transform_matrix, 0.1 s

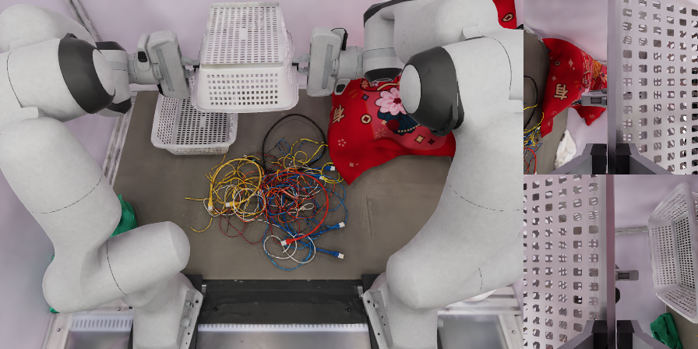R 558 -45 306, -1 100 -1, -11 -1 -99, 6. L 555 229 307, 0 -100 1, 10 1 99, 6. Camera -159 29 961, 49 2 -87, 0 -100 -3
right matrix: 0.994 -0.109 -0.009 0.558 0.008 -0.011 1.000 -0.045 -0.109 -0.994 -0.010 0.306; gripper: 0.006
left matrix: 0.995 0.102 -0.001 0.555 -0.002 0.008 -1.000 0.229 -0.102 0.995 0.008 0.307; gripper: 0.006

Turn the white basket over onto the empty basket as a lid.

right matrix: 1.000 -0.006 -0.009 0.560 0.009 0.000 1.000 -0.042 -0.006 -1.000 0.001 0.305; gripper: 0.000
left matrix: 1.000 0.000 -0.001 0.560 -0.001 0.005 -1.000 0.230 0.000 1.000 0.005 0.306; gripper: 0.000
